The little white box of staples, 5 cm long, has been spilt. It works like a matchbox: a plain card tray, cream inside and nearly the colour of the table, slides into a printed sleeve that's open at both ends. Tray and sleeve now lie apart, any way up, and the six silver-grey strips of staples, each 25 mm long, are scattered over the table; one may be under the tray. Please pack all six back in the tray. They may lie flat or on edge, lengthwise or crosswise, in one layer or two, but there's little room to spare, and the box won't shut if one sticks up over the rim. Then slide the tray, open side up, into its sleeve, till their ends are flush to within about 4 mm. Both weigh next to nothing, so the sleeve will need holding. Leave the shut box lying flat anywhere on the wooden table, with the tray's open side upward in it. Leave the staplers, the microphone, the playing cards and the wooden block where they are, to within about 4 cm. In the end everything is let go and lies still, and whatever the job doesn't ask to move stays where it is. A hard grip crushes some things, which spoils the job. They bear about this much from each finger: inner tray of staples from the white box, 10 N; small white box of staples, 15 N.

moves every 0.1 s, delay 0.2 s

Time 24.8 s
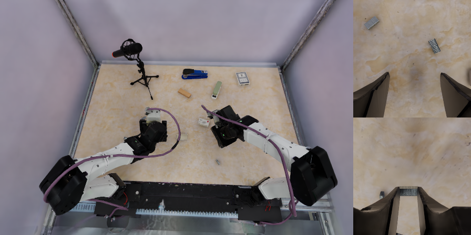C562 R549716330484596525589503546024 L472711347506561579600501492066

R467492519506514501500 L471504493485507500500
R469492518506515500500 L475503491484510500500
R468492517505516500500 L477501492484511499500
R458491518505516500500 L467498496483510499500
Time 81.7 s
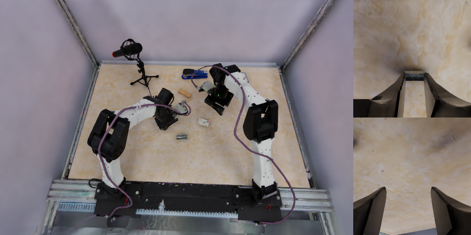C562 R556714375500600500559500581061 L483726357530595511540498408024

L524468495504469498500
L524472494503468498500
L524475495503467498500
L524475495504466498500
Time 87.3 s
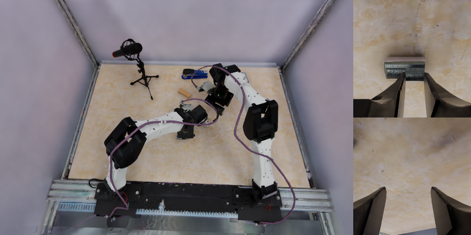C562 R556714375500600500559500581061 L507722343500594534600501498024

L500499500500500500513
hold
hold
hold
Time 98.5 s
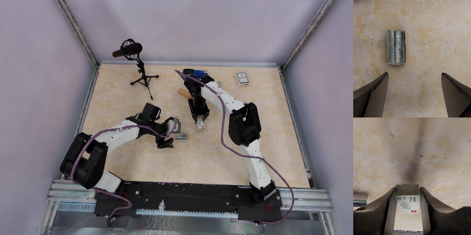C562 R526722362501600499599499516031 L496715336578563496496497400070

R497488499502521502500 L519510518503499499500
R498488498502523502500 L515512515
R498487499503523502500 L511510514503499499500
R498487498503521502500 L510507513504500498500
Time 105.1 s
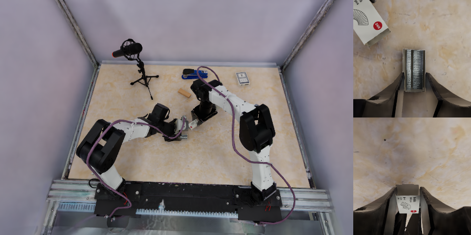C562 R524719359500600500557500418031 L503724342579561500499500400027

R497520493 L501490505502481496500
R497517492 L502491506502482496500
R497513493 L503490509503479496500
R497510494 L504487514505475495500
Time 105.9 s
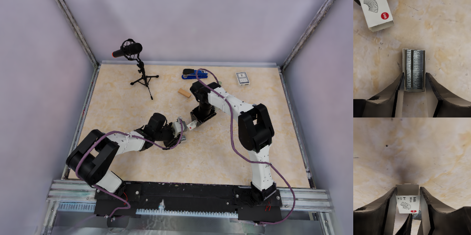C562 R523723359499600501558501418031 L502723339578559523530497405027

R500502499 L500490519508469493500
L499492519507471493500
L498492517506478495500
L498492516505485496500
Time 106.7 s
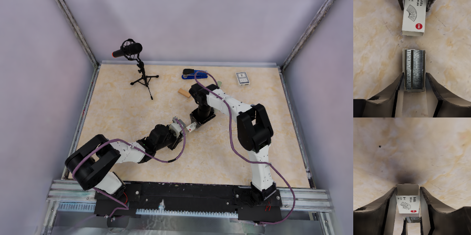C562 R522725358500600500557500418031 L502722342567552553563498423027

L501497506503498500500
L501499503
L501499502
hold
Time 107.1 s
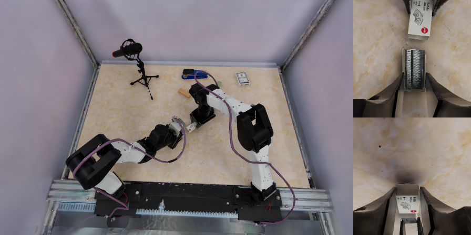C562 R522725358500600500557500418031 L502721343565550557566500425027

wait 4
L504499503
L506499504
L508498506
L511495508
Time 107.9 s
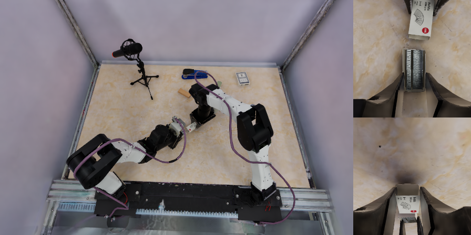C562 R522725358500600500557500418031 L502722344565550557566500425027

L512493509
L511495508
L508496506
L506496505
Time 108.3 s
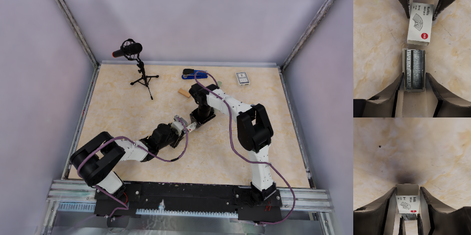C562 R522725358500600500557500418031 L504722345565550557566500425027

L504495504
L504495503
L503496503
L503496503
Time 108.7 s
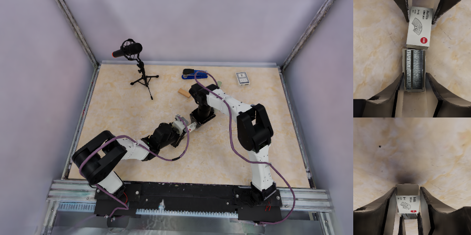C562 R522725358500600500557500418031 L505722346565550557566500425027

L503497502
L502498501
L502498501
L501498501
L501498501
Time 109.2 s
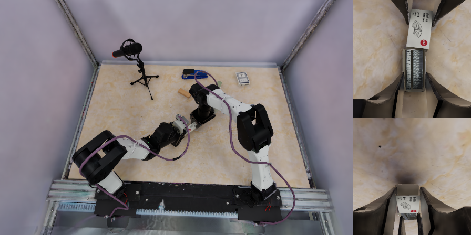C562 R522725358500600500557500418031 L505722346565550557566500425027

L501498501
L501498501
L501498501
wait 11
L502501499500501499500
L503503497500502500500
L505505496
L505506495499502500500
L505505495
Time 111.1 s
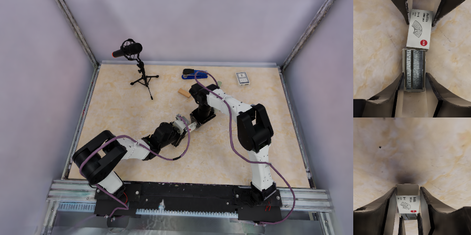C562 R523725358500600500557500418031 L506722346565550557566501425027

R498499499 L503504495
R498499499 L503504495
R497499499 L503504494
R497499499 L503504495
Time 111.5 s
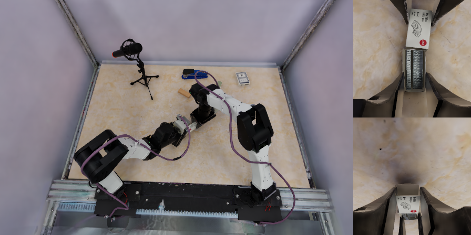C562 R523725358501600501557500418031 L506722346565550557566501425027

R498499499 L502504495
R498499500 L501503496
L499504496
L498505496
L498505496
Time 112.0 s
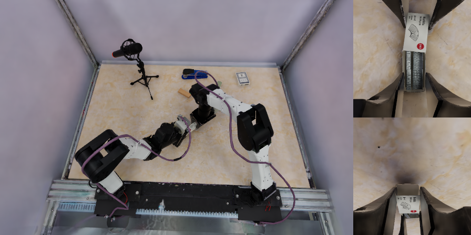C562 R523725358500600500557500418031 L507722346566549557565501424027

L498505496
L498505496
L498505496
L498505496
L498504497
L498504497
L498504497
L498504497
L498504497
L498504497
L498504497
L498504497
L498503498
L498503498
L498503498
L498503498
L499502498
L499501499
R500500502
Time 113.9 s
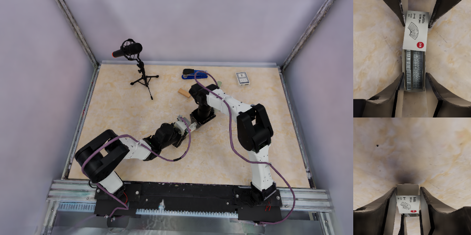C562 R523725357500600499558499418031 L507723345566550556565500424027

hold
L502501502
L504501504
R500502501501498500500 L507501505
R500504501501495500500 L509501507
R500506500501493500500 L511500508500501500500
R499507499500492500500 L512500509
R499507498499493500500 L513499509
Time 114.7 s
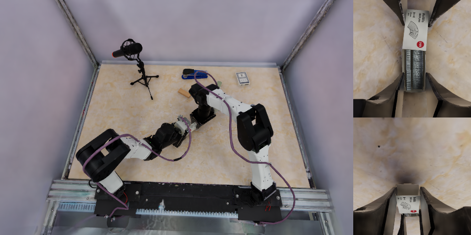C562 R523725358501600500559500419031 L508723346566551556565500424027

R499507496498495501500 L513498510
R498506496498497501500 L511498508
R498506496498498501500 L508497507
R498506495 L507497505
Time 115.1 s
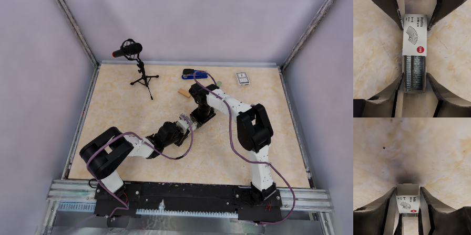C562 R523725358501600502563501422031 L510724347566551555564500423027

R498506495 L507497505
R498506495 L507497505
R499506495 L506497505
R499505496 L506496504
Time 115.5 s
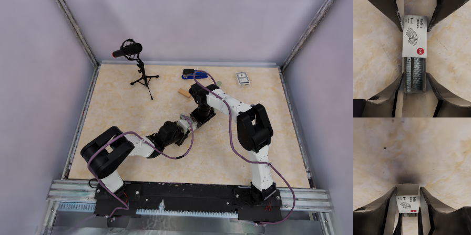C562 R523725358501600502564501423031 L510724348566551555564500423027

R499504496 L504496503
R500504496 L503496503
R500503497 L503496502
R501502498 L502496502
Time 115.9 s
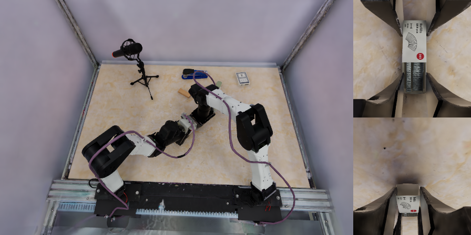C562 R523726358500600501565501424031 L511724348566552555564500423027

R501501499 L502496502
R502501499 L502496502
R502501499 L502496502
L502496502
L502496502
L501496503
L501496503
L501496502
L501496502
L501496502
L501496502
L501496502
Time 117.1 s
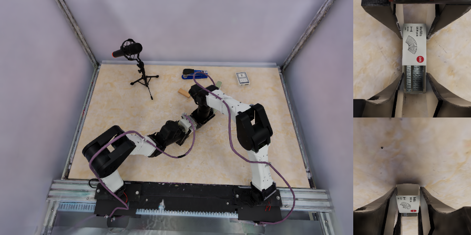C562 R522726357499600500564501423031 L511724348566552555564500423027

L501496502
L501496502
L501496502
L501496502501500499513
L501496502501500499513
L500498501501500500511
L498502500
R502500501 L497503499
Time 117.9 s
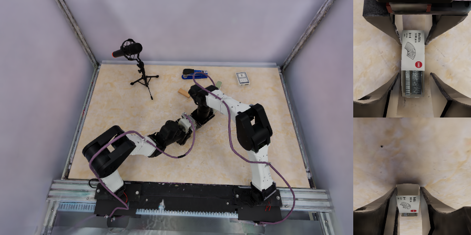C562 R522726357499600500564501423031 L512723349567549555564500423039

R502500501 L496503499
R502500500 L496503499
R502500500 L489502494
R502500501 L481500489
R502500501 L475498484499499501500
L470500478
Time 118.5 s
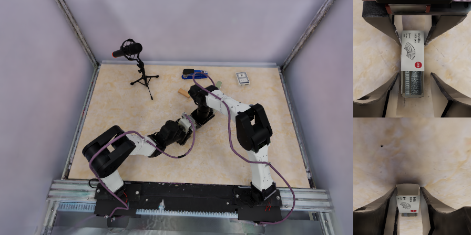C562 R522726357499600500564501423031 L512723348567549555564500423040

L476505482498499502500
L483509488498499503500
L488516493496499504500
L489521494495499505500
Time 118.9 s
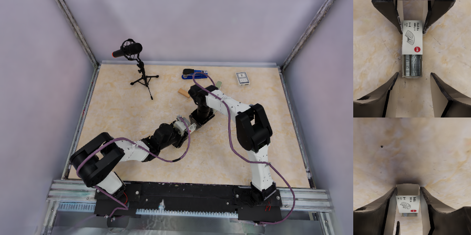C562 R522727357500600501564501423031 L507719344568547556564500423040

L489521495495499505479
L490520494496499505479
L490519494496499505485
L490517495496499504500
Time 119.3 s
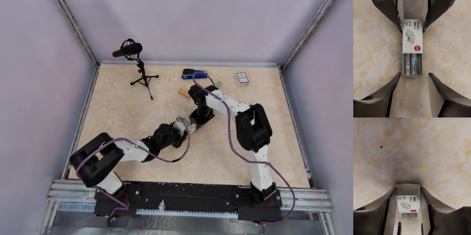C562 R522727357500600500564500423031 L507719344568548556564500423028

L489517496496499504500
L489517496496499504500
L490516495497499504500
L494513498497499503500
L499508502
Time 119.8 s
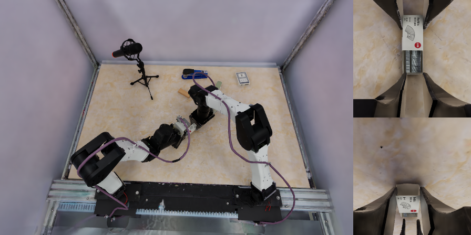C562 R522727357500600500564500423031 L506721343567550555564500423020

L507503507
L513498511501500499500
L517496514
L517496514
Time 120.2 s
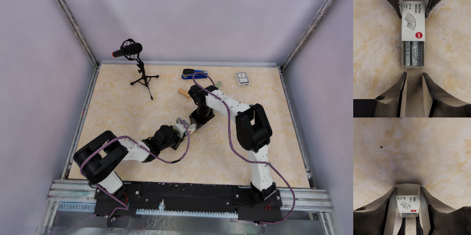C562 R522727357500600500564500423031 L506725343565553554564500423020

L513496511
L511496509
L510496509501500499500
L512496509
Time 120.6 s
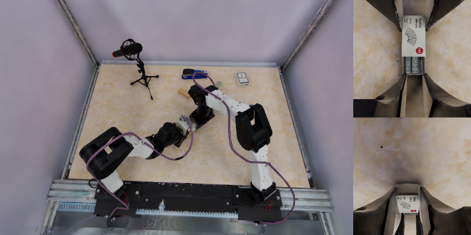C562 R522727357500600501564500423031 L509725346566552554564500423020

L511496510
L511495509
L510495509
L509495507
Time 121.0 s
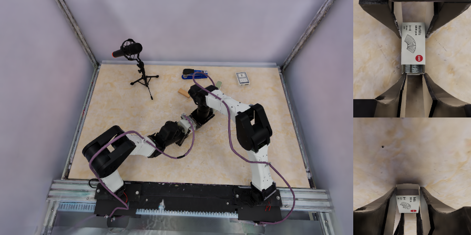C562 R522727357500600501564501423031 L511725348566552554564500423020

L508495505
L506495504
L506495504
L505495504
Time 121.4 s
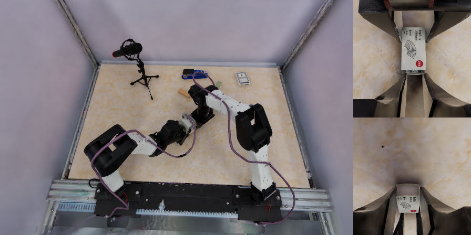C562 R522727357500600501564501423031 L512725349566552554564500423020

L506495504
L505495504
L504495504
L503495502
L502496502
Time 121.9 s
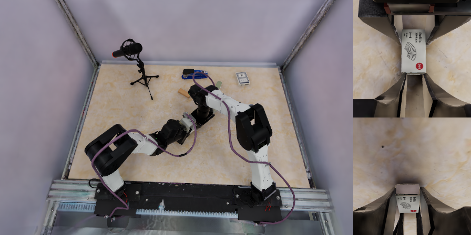C562 R522727357500600501564501423031 L513725349566552554564500423020

L502496501
L503496501
L503496501
L503496501
L503496501
L502497501
L502497501
L501498500
L501498500
L501498501
L501498501
L501498501
L501498501
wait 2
R499500499500500500526 L491495492
R499500499500500500526 L482492483
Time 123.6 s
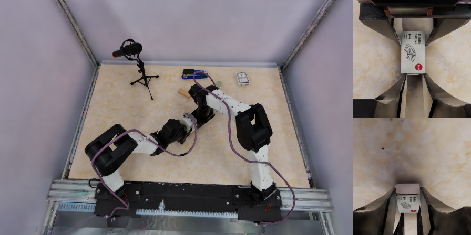C562 R522727358500600501564501423031 L513724349566552554564500423020

R500486499500500500520 L473483474
R500473499 L466478467
R504458497 L468477470
R508448494 L470484471496500505500
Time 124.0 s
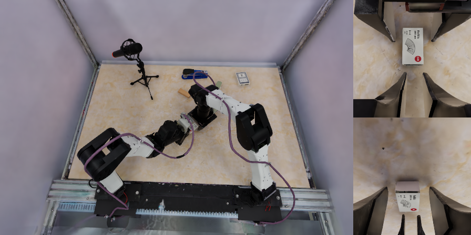C562 R522726358500600501564501423056 L510718347568548556564500423020

R516449487 L472498474493500508500
R522449484 L473510474491500510500
R520459485 L476521478490500510500
R518472488 L480526482491500510500
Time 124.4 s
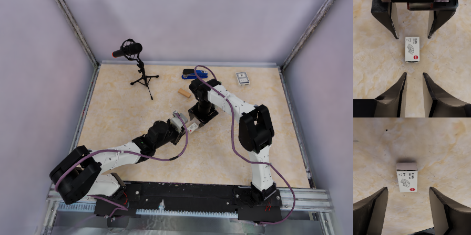C562 R523716357500600500564500423056 L506703343571540558563500423020

R516485488 L484527486492500509500
R514493488 L485527487493500508500
R513493488 L487524488493500507500
R510490492 L487523489494500507500
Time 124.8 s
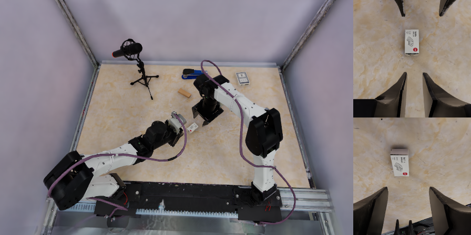C562 R526708355499600502564502423056 L504703341570544557563500423020

R509489494 L489520490495500506500
R507490495 L492512494497500504500
R506492495 L496504498
R506493495
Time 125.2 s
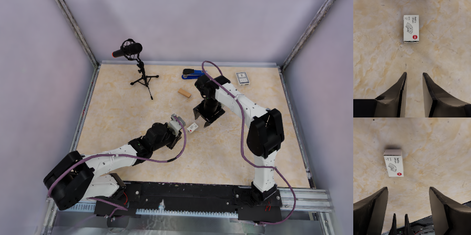C562 R528707354500600500564500423056 L501709338567550555563500423020

R506493495 L500497502
R505493496 L500498502
R503495498 L501498502
R501499499 L501498502
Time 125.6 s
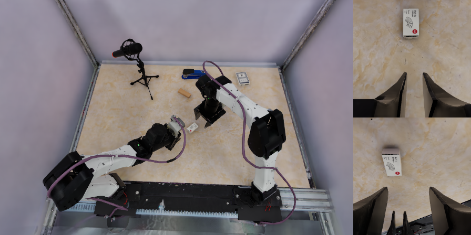C562 R529706353500600501564501423056 L500709337566551554563500423020

R501502499 L501498501
R500503499 L501498501
R500502500 L501498501
L501498501
